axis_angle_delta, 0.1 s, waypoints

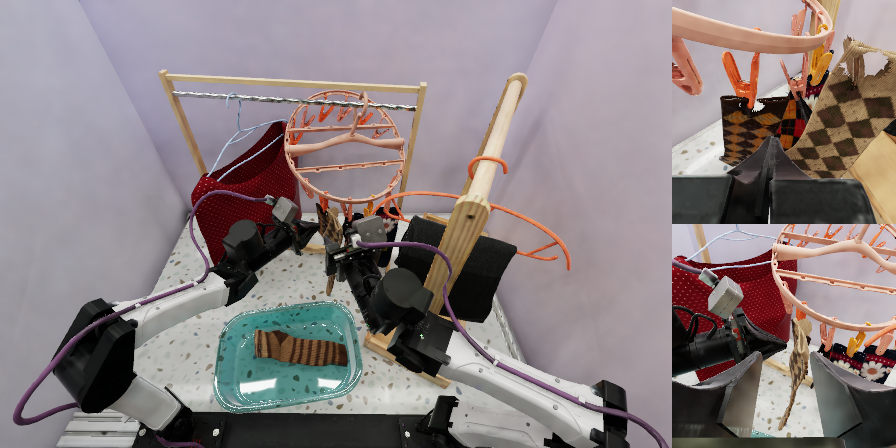R 263 -64 418, 91 38 19, 38 -92 2, 45. L 399 -2 305, 69 -72 7, -73 -69 1, 0. Camera -121 -67 851, 69 2 -72, 1 -100 -1

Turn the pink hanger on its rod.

right position: -0.1 0.0 0.1; rotation: 0.82 -0.03 0.57 0.6; gripper: 4.4
left position: 1.9 -2.6 2.7; rotation: -0.44 -0.72 0.54 2.0
